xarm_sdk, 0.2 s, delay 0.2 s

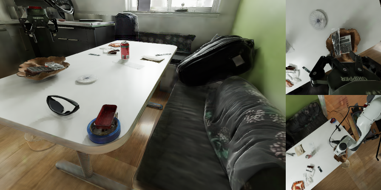R 497 320 180, 0 2 -100, -97 26 0, 71. Camera 263 -508 317, 66 55 -51, 65 -76 3
arm.set_servo_cartesian([496.9, 320.4, 180.2, 179.8, 1.2, -104.9])
arm.set_gripper_position(678)

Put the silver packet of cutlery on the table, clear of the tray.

arm.set_servo_cartesian([512.2, 343.6, 138.5, 180.0, 0.3, -97.4])
arm.set_gripper_position(675)
